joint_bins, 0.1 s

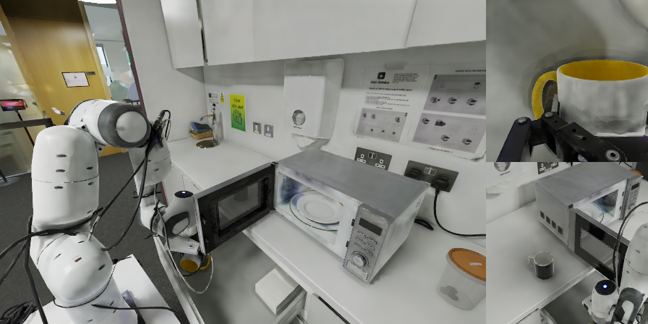R joints 8 17 2 -162 -1 176 -21, 330 65 -165, -4 -1 -100, -54 84 2, 81. Camera 44 -541 593, 66 63 -42, 68 -73 -3

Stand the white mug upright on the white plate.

128 128 128 128 128 128 128 120
